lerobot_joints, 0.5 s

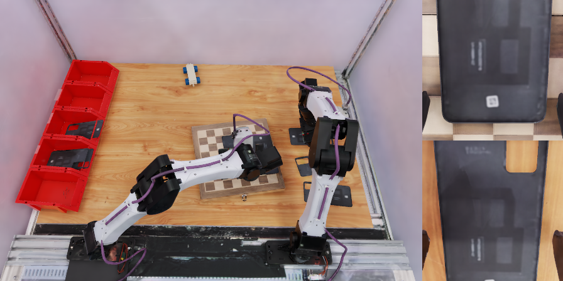R joints -5 125 96 -56 29 83, 424 -397 30, 3 -50 -87, -100 -2 -2, 92. L joints -66 138 119 -60 -37 -72, 268 -126 49, 61 9 -79, 16 -99 1, 91. Camera -157 -26 992, 49 0 -87, 2 -100 1
{"right_j1.pos": -5.1, "right_j2.pos": 124.6, "right_j3.pos": 95.6, "right_j4.pos": -56.1, "right_j5.pos": 28.7, "right_j6.pos": 83.3, "right_grip.pos": 99, "left_j1.pos": -66.5, "left_j2.pos": 137.5, "left_j3.pos": 119.3, "left_j4.pos": -60.2, "left_j5.pos": -36.9, "left_j6.pos": -72.4, "left_grip.pos": 99}

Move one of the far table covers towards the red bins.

{"right_j1.pos": -5.7, "right_j2.pos": 127.8, "right_j3.pos": 96.5, "right_j4.pos": -56.1, "right_j5.pos": 28.4, "right_j6.pos": 83.1, "right_grip.pos": 100, "left_j1.pos": -66.4, "left_j2.pos": 138.4, "left_j3.pos": 120.3, "left_j4.pos": -60.4, "left_j5.pos": -36.9, "left_j6.pos": -72.4, "left_grip.pos": 100}
